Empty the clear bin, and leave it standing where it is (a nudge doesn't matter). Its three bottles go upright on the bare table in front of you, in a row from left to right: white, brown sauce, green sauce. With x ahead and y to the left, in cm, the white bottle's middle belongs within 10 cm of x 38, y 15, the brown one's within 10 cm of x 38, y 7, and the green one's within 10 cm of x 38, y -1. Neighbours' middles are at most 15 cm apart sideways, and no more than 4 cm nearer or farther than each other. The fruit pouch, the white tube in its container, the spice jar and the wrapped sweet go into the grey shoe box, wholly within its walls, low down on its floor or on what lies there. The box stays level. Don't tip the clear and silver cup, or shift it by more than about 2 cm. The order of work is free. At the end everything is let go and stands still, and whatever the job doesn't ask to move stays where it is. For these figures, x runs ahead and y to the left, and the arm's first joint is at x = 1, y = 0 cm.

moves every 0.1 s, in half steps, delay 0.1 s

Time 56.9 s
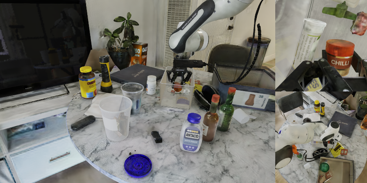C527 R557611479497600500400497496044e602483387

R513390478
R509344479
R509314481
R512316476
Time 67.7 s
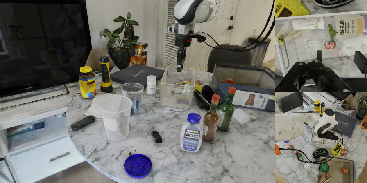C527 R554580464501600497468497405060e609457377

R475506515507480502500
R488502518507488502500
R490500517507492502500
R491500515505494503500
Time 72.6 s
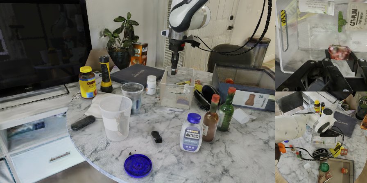C527 R548582469499600503479503402034e607462380

R516446465491504498490
R512472468492504500490
R511484470492504500490
R509488473492506500490
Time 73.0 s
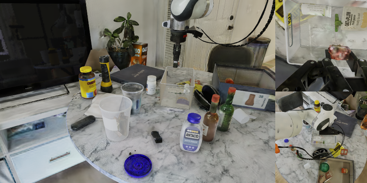C527 R549575468500600503479503402034e609456376

R508486475492506502490
R507484478494504502490
R507484480494504502490
R506486484
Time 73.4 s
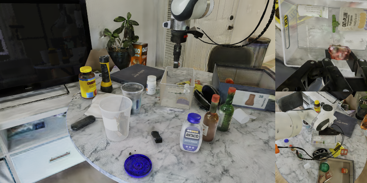C527 R550575466500600501478501402034e609456376

R504490491
R501496496
hold
R498506501
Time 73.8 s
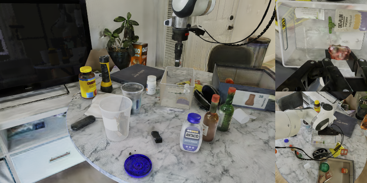C527 R551572464500600500477500403034e610454375

R499506502
R497504505
R497502505
R497502505
R497502505
R497502505
R497502505
R497502505
R497502505
R497502505
R497502505
R497502505
R497502505
R520502511502502499490
R541502516502504499490
R587502525502510499490
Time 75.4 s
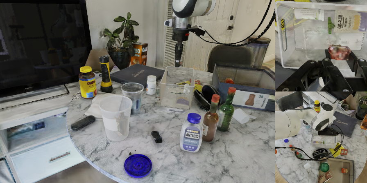C527 R551573464500600499476499403034e610454375

R625500529502516499490
R657500529502518499490
R674494525500520500490
R676488518500520500490
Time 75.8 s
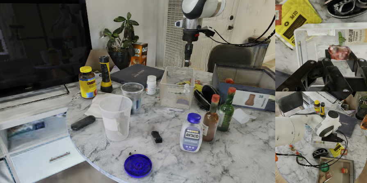C527 R568575471500600499469499405034e615453377

R673484515502520499490
R670482511502520499490
R666484510502520499490
R662490511502520501490
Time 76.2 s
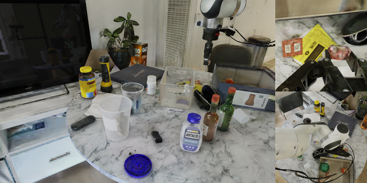C527 R594574477500600499458499409034e624451378

R660498512502520501490
R636540514502518501490
R614578516502514499490
R567622509502508499490
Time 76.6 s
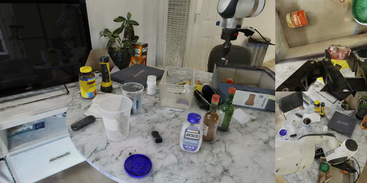C527 R618576481500600500449499414034e631451380

R531656506
R507660504
R498650507
R497614511
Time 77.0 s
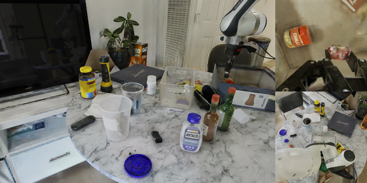C527 R625597480500600499446499416034e632460387

R496584516
R496552516
R495534514
R496520509
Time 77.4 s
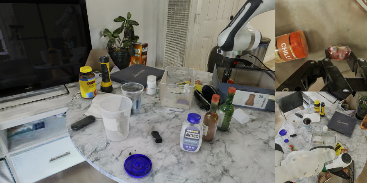C527 R625611480500600499446499416034e632469392

R499514502
R498508501502498499516
R498504501502498499516
R499500502502498499516
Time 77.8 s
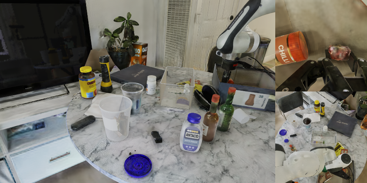C527 R625614481500600499446499416038e632471393

R499500502502498499508
hold
hold
hold
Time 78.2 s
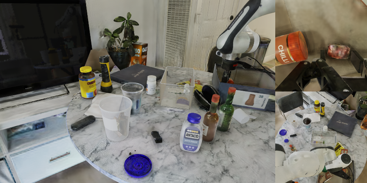C527 R624614481500600499446499416050e632471393

hold
hold
hold
R504500499
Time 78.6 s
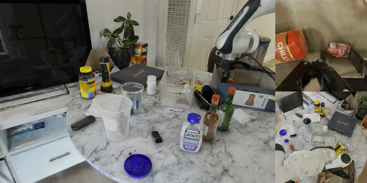C527 R624614481499600500447499415050e632471393

R504500499
hold
hold
hold
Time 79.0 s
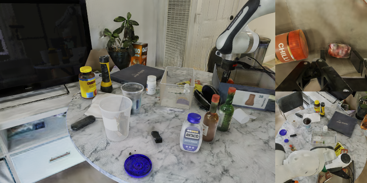C527 R624614481500600500447500415050e631471393

hold
R500476500
R500452500
R499404498
R499360496
R500326485
R501308473494502500500
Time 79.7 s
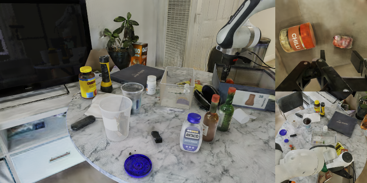C527 R624604485500600503447502415050e631466390

R476316463498518494500
R449334455503534489500
R414390448509556481491
R390438444512568474491
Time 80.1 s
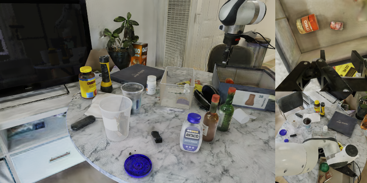C527 R620579486501600506439506421048e629453381

R382480444515578471495
R384502452519582468500
R393508464521584468500
R400508474522584467500
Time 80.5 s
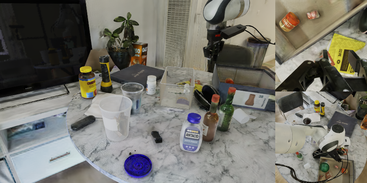C527 R598574479515598512416519449041e615450373

R403508486524584467500
R402506497526584464500
R408506503524580465500
R413506508524576465500
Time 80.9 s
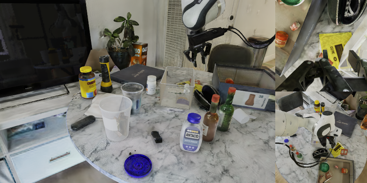C527 R580575473532594511406533488041e600456370

R436506515521562468500
R453506518518550473500
R480504520511534480500
R499500519507522488500
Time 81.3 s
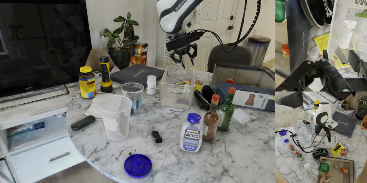C527 R567577472546589509412544517041e590467370

R512496513502514491500
R517492508500510494500
R515492502498510494500
R512492499498510494500
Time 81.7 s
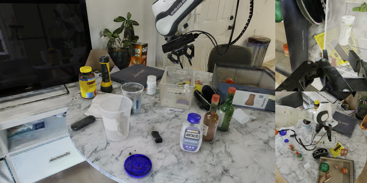C527 R566577475548587510414545522041e588472371

R510496499497508497500
R507500502
R504502501
R502504499
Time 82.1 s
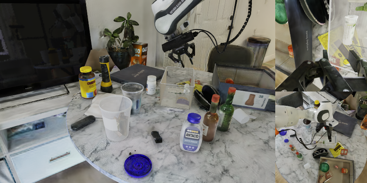C527 R568576475551586507416547525041e588473372

R497504497
R495502495
R495500497
R497498497
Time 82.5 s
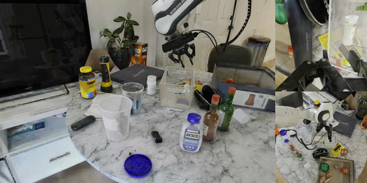C527 R568577475550586507416547525041e588474373

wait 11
R502522499
R501546502
R501580504
R500608508
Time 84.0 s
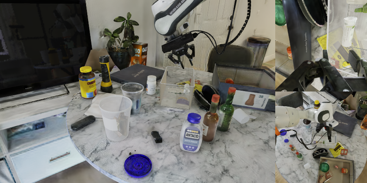C527 R568578474550586506416547525041e588475373

R497622513
R496624518506496500500
R495612520506496500500
R495598522507496502500
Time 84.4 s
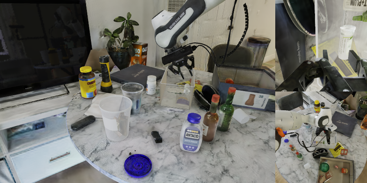C527 R569593472551586504416549524041e587481375

R495586522507498502500
R496580524505498503500
R493574522505498505500
R492570523505498505500
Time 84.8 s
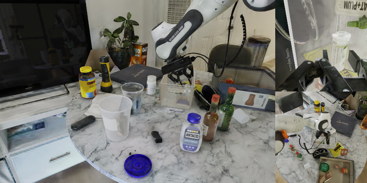C527 R569604472551586505416548524041e586488377

R484556525510498516500
R476542527513498528500
R475528523514498529500
R483518513511498528500
